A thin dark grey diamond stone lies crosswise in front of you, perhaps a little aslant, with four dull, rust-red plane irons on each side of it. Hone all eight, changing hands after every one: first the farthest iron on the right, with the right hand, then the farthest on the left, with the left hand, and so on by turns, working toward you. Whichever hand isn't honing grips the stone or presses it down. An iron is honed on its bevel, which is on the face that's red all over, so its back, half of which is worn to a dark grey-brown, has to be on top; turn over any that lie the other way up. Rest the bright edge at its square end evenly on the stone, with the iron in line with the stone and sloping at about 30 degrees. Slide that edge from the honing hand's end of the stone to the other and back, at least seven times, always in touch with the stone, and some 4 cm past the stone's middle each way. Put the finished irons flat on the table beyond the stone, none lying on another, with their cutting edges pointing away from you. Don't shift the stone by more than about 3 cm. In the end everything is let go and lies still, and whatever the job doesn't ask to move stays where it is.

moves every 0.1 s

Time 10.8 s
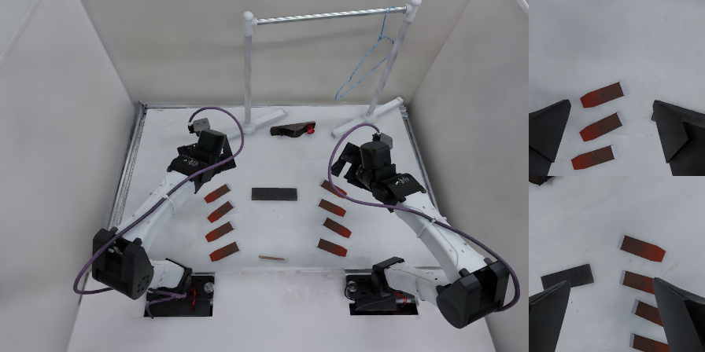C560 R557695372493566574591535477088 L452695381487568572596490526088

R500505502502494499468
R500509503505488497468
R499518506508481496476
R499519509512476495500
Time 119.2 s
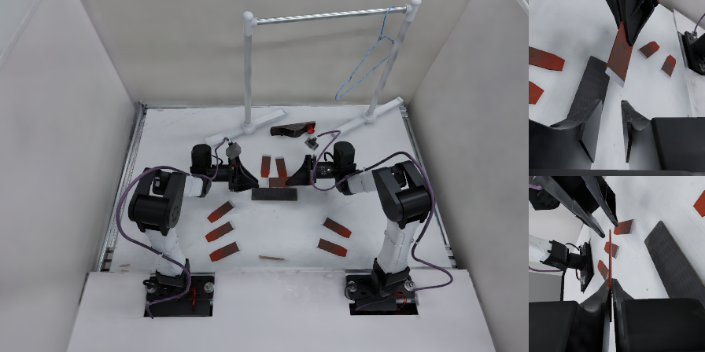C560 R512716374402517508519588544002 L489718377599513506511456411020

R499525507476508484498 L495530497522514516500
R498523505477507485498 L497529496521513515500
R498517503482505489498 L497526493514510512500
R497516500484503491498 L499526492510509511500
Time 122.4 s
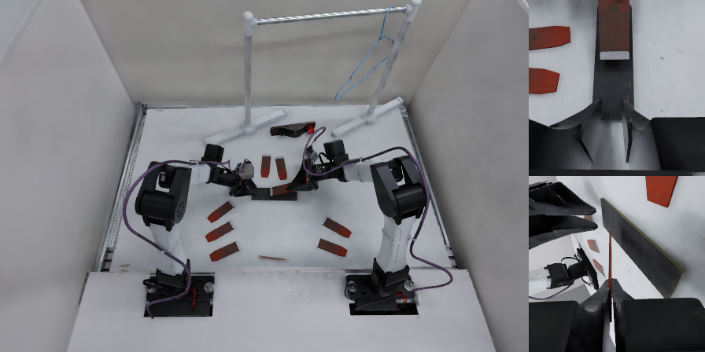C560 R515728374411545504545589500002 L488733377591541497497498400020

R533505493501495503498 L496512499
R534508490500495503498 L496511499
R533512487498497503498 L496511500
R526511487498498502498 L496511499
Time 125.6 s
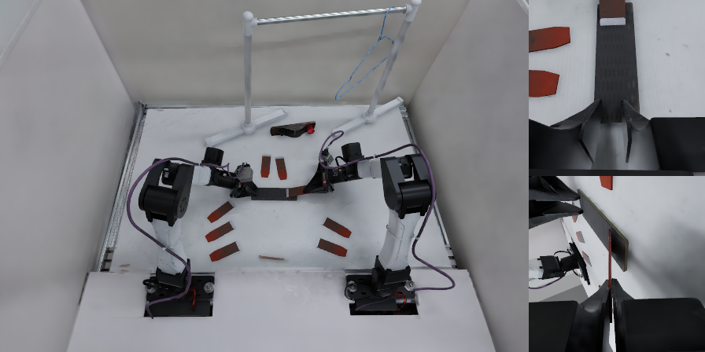C560 R528733375411545505545590500002 L488736378593537496495503400020

R487510501502502492498 L495509496496498505500
R480509501502502492498 L495509496496498505500
R476509501501503492498 L495509496496498505500
R477509501501504491498 L495509496496498505500
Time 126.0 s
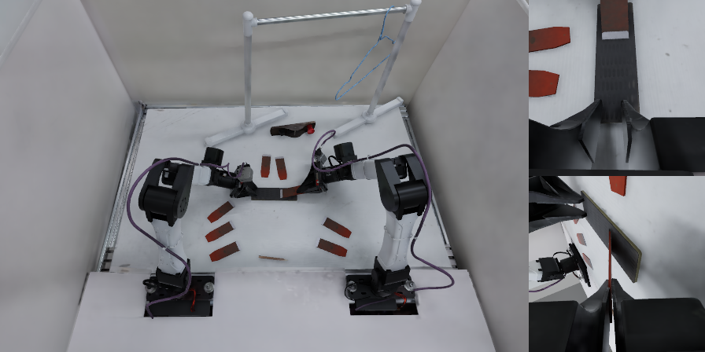C560 R522733374411546504546589501002 L488736378593537496495503400020

R478509502501505491498 L495509496496498505500
R479509502501506492498 L495509496496498505500
R479508503501507492498 L495509496496498505500
R479508503501507492498 L495509496496498505500
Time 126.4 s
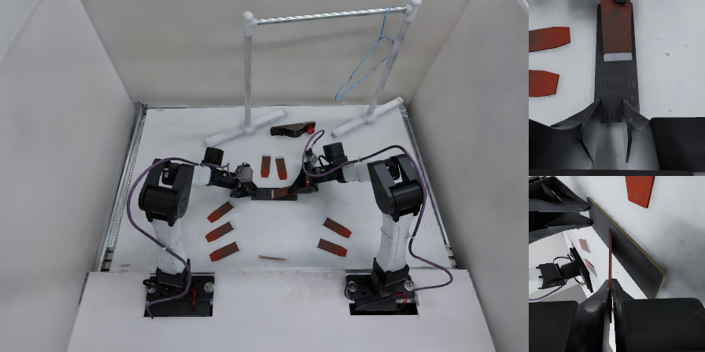C560 R514732374412547504547588501002 L488736378593537496495503400020

R479509502500508492498 L495509496496498505500
R479509502500509492498 L495509496496498505500
R479508502500509492498 L495509496496498505500
R480508502500510492498 L495509496496498505500
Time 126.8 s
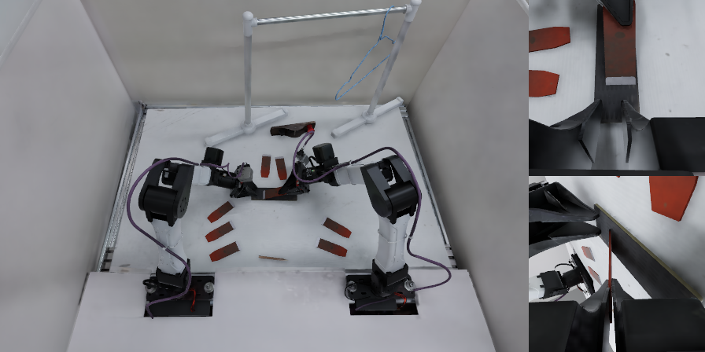C560 R506732373413549505549587499002 L488736378593537496495503400020

R503511500500506493498 L495509496496498505500
R525513499499502494498 L495509496496498505500
R537514499499500495498 L495509496496498505500
R549514498499498496498 L495509496496498505500
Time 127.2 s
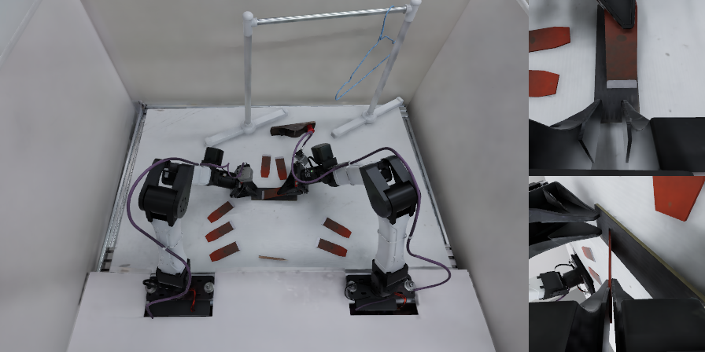C560 R507732373413549505549587499002 L488736378593537496495503400020

R555513498500498497498 L495509496496498505500
R555513496501498497498 L495509496496498505500
R556512495501499497498 L495509496496498505500
R556512492501499497498 L495509496496498505500
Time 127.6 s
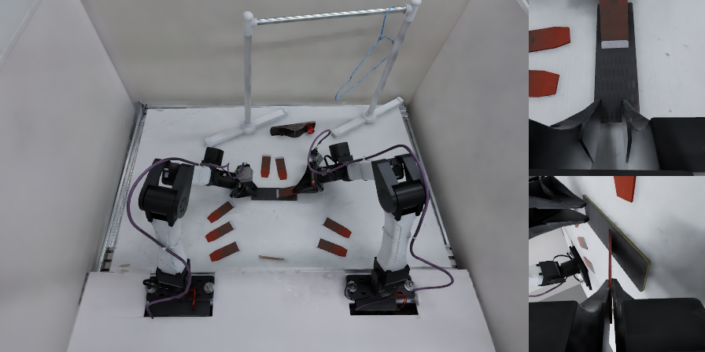C560 R521733375411546504546589501002 L488736378593537496495503400020

R545511491501499497498 L495509496496498505500
R523510495501501495498 L495509496496498505500
R500510499502501493498 L495509496496498505500
R487510501502502492498 L495509496496498505500
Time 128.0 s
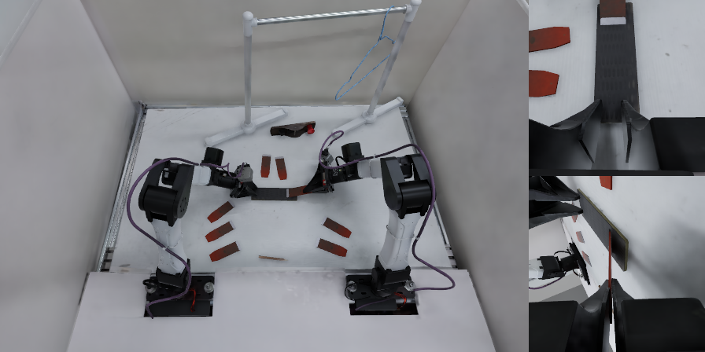C560 R528733375411545505545589500002 L488736378593537496495503400019

R479509501502502492498 L495509496496498505500
R476509501502503492498 L495509496496498505500
R477509502501504492498 L495509496496498505500
R479509502501505492498 L495509496496498505500
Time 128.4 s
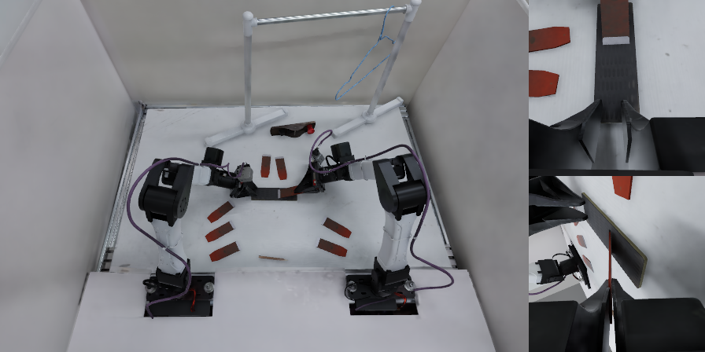C560 R520733375411546504546589501002 L488736378593537496495503400019

R479508502501506492498 L495509496496498505500
R479508502501506492498 L495509496496498505500
R478509501500507492498 L495509496496498505500
R478508501500508492498 L495509496496498505500
